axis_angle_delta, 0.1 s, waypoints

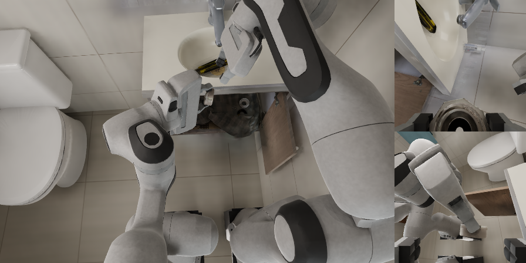R 376 -12 664, -45 50 -74, 86 1 -51, 77. L 351 27 576, 48 -85 -24, 28 -11 95, 47. Camera 29 56 1199, 33 0 -94, -5 -100 -2

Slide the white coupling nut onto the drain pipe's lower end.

right position: 0.0 0.0 0.0; rotation: 0.64 0.71 0.29 0.3; gripper: 7.8
left position: -0.8 0.4 3.3; rotation: -0.60 -0.76 0.25 9.2; gripper: 4.1
